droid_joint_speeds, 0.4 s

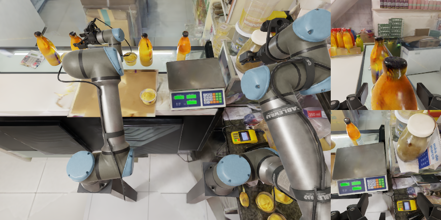R joints -74 -53 -111 -78 82 14, 371 -376 424, 50 -2 -87, -1 -100 2, 88. L joints -81 -144 -73 -6 156 -40, 778 542 182, 16 95 -25, 99 -17 0, 88. Camera -170 -32 956, 51 1 -86, 2 -100 1

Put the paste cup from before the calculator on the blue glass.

[0.00, 0.00, 0.00, 0.00, 0.00, 0.00, 0.00, -0.02, 0.88, -0.84, -0.71, -0.85, -0.34, 0.46]
